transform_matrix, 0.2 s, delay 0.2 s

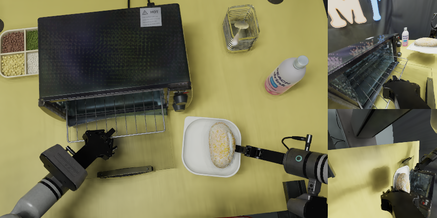R 234 -172 115, 30 58 -76, 13 76 64, 4. L 303 154 91, 65 -56 -52, -73 -65 -22, 0. Camera 166 24 869, 24 -2 -97, -7 -100 0
right matrix: -0.945 0.126 0.303 0.234 0.288 0.762 0.580 -0.172 -0.157 0.635 -0.756 0.115; gripper: 0.004
left matrix: 0.213 -0.730 0.649 0.303 -0.523 -0.646 -0.556 0.154 0.826 -0.221 -0.519 0.091; gripper: 0.000

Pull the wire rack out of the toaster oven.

right gripper: 0.000
left matrix: 0.226 -0.734 0.640 0.278 -0.527 -0.645 -0.554 0.156 0.820 -0.212 -0.532 0.087
